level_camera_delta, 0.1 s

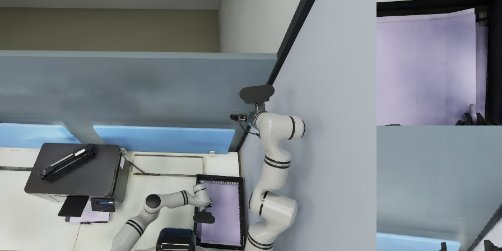R 201 693 438, -6 79 61, 99 -2 12, 62. L 74 1251 194, 8 100 -1, -99 8 7, 9. Camera 1294, -1 87 49, 100 1 0

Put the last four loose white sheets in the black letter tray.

L500501502500500500491
